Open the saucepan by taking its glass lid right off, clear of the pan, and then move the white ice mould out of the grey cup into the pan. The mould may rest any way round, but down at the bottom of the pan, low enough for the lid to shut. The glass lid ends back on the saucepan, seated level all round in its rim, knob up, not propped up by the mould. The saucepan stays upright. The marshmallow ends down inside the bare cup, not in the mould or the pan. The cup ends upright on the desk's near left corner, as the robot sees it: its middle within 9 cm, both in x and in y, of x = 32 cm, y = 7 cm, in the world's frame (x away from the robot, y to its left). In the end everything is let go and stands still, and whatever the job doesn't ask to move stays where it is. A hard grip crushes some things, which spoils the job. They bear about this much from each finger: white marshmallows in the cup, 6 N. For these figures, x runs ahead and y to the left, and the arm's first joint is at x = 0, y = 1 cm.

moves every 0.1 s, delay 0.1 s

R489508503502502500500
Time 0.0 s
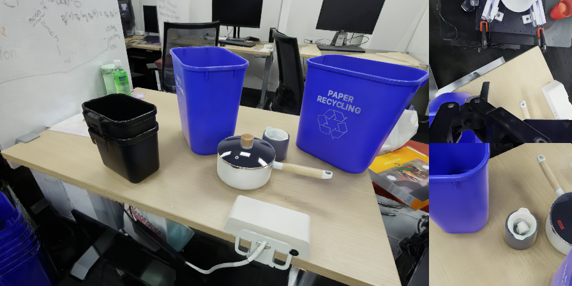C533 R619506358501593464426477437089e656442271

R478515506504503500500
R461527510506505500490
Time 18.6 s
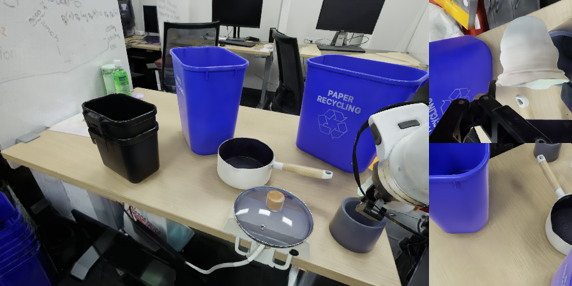C533 R581577333535570563453571447076e636441284

R498516500487470470490
R498514499489471469490
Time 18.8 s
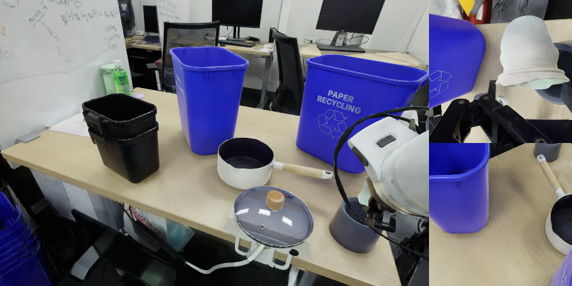C533 R581581333536569563483571431076e631441283

R498514499491472468490
R498511498492473466490
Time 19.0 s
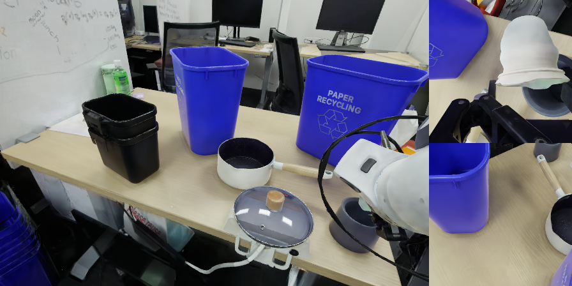C533 R581584333537566566516565426076e624442281

R498509498494474465490
R498507496495477463490
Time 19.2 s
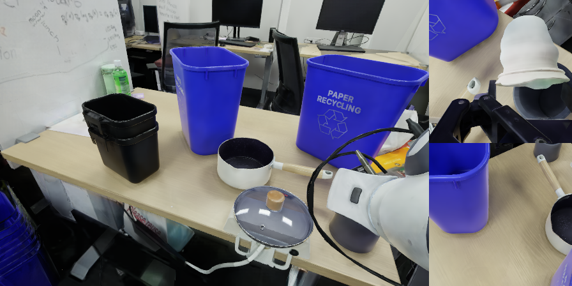C533 R580586332540559570547552429076e616445279

R500505496496479461490
R499504496498484468490
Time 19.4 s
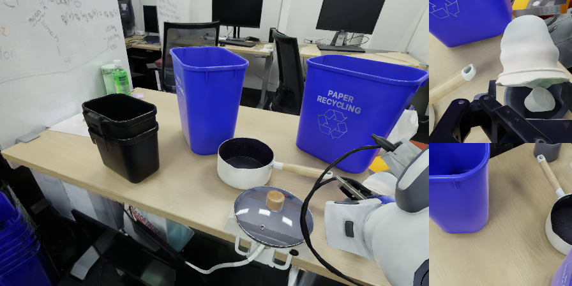C533 R580588331542551575571533438076e608448275

R500502497498488474490
R501500500499495487490
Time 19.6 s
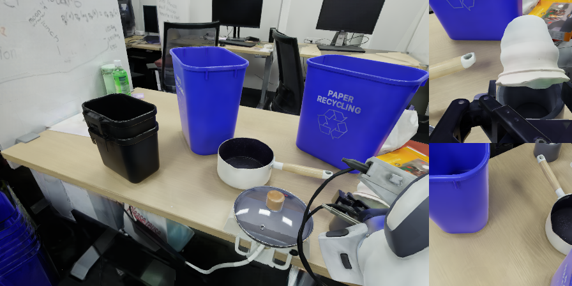C533 R580589330544542580583514447076e601452272

hold
R499493506490499505490
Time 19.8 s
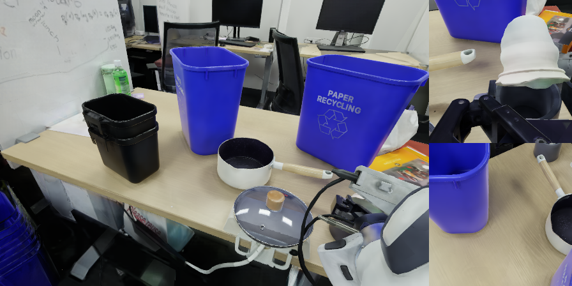C533 R580589330545539580585508449076e600453271

R499487511480499509490
R500477519467498516490
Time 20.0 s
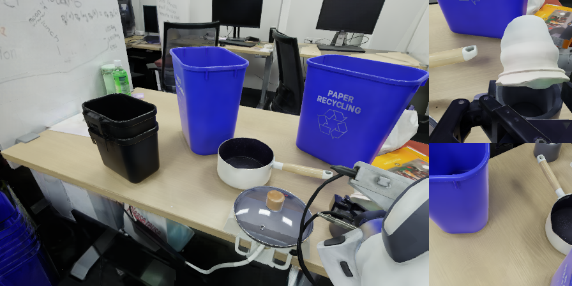C533 R579588331543548577585507448076e606450274

R501475522462497518490
R500481517469497515490
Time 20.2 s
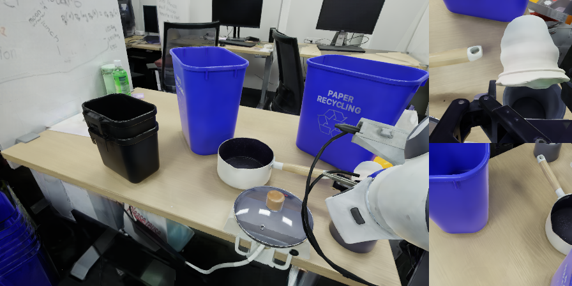C533 R579583334534570562585505448076e627442282

R501486513477498510490
R498498502489499503490
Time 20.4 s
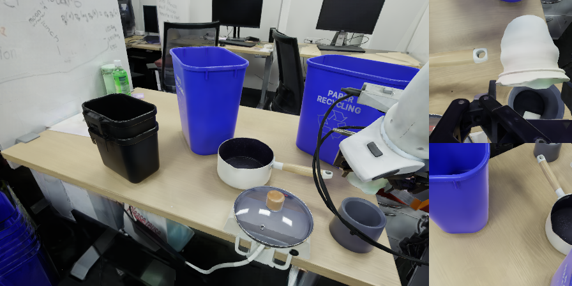C533 R579578338525585546586503448076e646441287

R498500501497500501490e500500496
Re496499495
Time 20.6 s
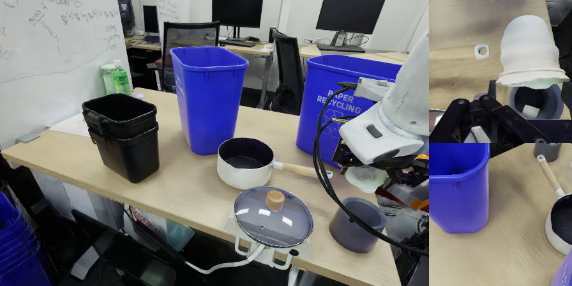C533 R579578339523589540586501449076e649441287

hold
hold
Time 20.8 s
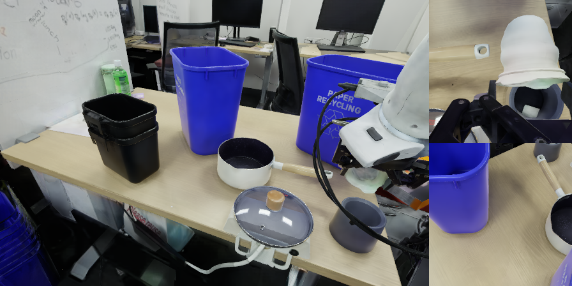C533 R578578339523588541586502449076e648441286

hold
hold
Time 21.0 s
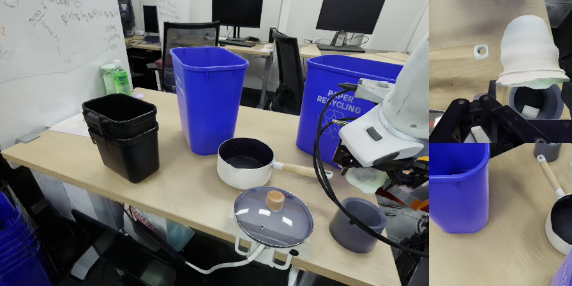C533 R579578339523588541586502448076e648441286

hold
R493499506500508502490
R487499512501516505490
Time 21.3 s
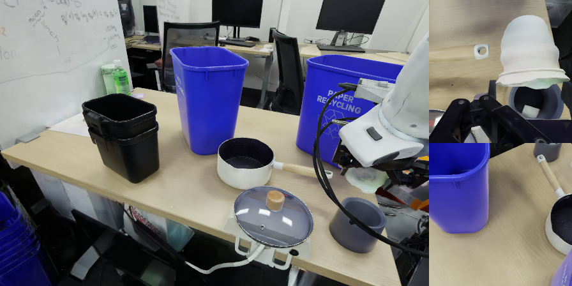C533 R578578339523588541585502447076e648441287

R477498521501527507490
R472499524502535508490
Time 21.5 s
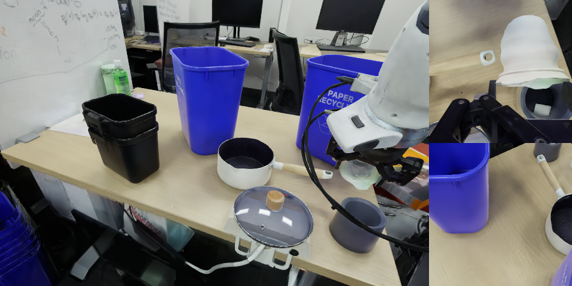C533 R575577342525589538575507434076e643441287

R468497528502538509490
R468498527502540509490
